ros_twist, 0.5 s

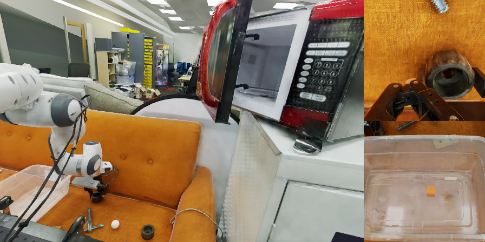R 589 135 6, -1 -1 -100, -1 100 -1, 65. Camera -123 -446 790, 93 17 -33, 20 -98 8

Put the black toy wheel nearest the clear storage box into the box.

twist: {linear: {x: 0.000, y: 0.000, z: 0.006}, angular: {x: 0.00, y: 0.00, z: 0.00}}
gripper: {position: 0.020}
